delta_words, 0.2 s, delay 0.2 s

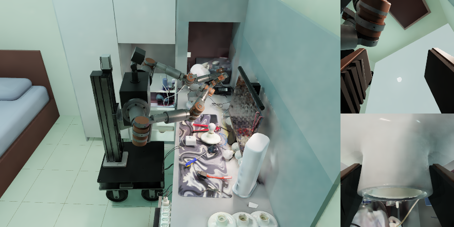R 206 1088 1780, -10 78 62, -99 -1 -14, 51. L 351 878 1729, -37 -36 -85, 76 -65 -6, 44. Base. Camera 1157, 0 56 83, 100 0 0

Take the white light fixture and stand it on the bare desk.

R left 4 down 5 away 2 tipnear 2 cw 1 close 11 L right 0 tipaway 0 close 1 B500500500
